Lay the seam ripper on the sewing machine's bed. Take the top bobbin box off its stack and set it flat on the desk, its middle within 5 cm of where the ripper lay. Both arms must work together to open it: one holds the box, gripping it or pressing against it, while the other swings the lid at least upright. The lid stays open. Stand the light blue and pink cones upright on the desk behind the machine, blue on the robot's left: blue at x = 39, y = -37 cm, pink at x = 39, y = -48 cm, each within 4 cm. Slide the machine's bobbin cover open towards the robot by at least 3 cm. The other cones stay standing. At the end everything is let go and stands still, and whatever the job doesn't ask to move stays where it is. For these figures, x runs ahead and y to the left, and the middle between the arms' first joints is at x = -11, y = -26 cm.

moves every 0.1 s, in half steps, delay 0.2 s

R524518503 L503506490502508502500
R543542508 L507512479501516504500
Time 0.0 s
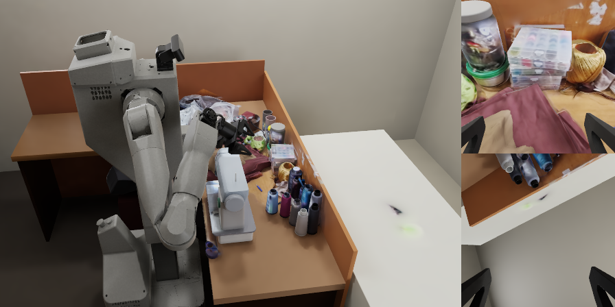C534 R516723585579560510517462591089e452744487 L513798699592538510511500401090e356786674

R553556510e501496496 L511514479503520505500
R529538506e504480488 L508508487502512502500
R532528501 L508508485502512502495
R546534501 L507512479501516504495
R555554508 L510516473503520507494
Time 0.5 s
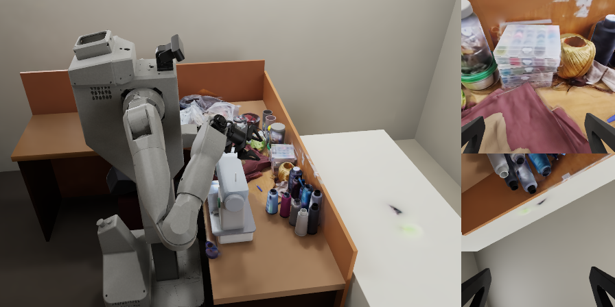C534 R526731587579560511517461591089e452745488 L514800697592540502501502400088e356787680

R529538506 L508508487503510505500
R529534508e505502505 L508506487504510503494
R541540510e509506507 L507512481501516504495
R556550506 L510516473501520504500
R534532501 L508510489504512503500
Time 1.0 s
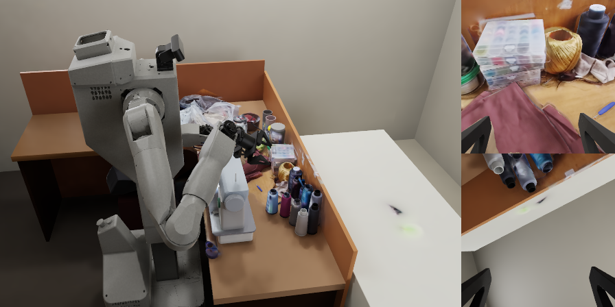C534 R536739589579560511516462591089e453748490 L516802692590543491489503401077e359787687

R525538510503502508500 L508508487504512503495
R532548515505504511500 L507512479501516504495
R544560514504506513500 L510514475503520507500
R536564517509510522500 L513516478505522507495
R530560516512514528500 L516518472505526507495
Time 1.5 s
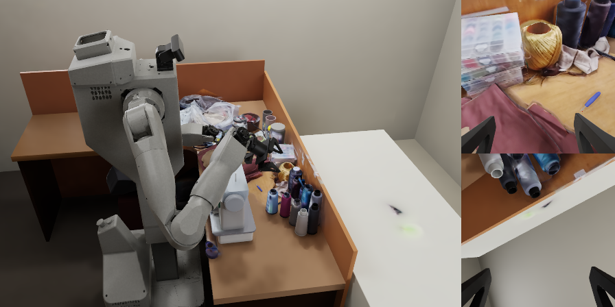C534 R549751590576564508523461589089e457753497 L518806687585548479474504404070e363787697

R520556517516518533495 L516520470505528507494
R514550516516518533495 L516520472505528507495
R508548517516516531494e525512534 L516518474505528507494
R510544516514516530500e527504526 L518520474507528507494
R508542511512518530500 L518520474507528507494
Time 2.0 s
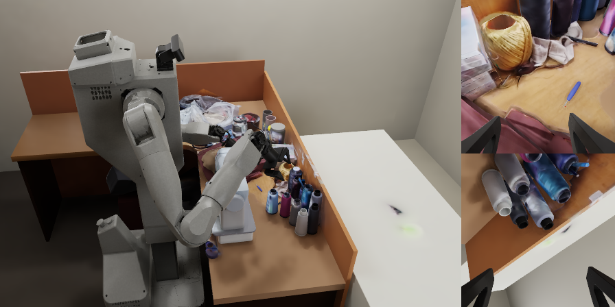C534 R554764594558581509546458579083e462761508 L521811679575554461451504413059e372787710

R510542512514518530500 L518518474505528507494
R505544519516516531495e523502522 L520516475505526505494
R504548517514516530495e525492512 L520518475505526505494
R509542509512516530495 L518518472505528507494
R514540504514518530500 L520518473505528507494
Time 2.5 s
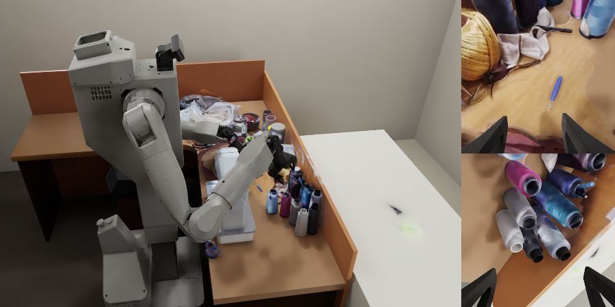C534 R556774598539591512565464566077e468763515 L524816672561560448433503426047e384786720

R508544511516518531500e522492513 L522514477507528505494
R501546518516518533500e523486505 L522514477505528505494
R507544509512518530495 L520516475505528505494
R516538500512518528495 L522518475505526505494
R509540507512516528495e519490509 L516508484504516503500
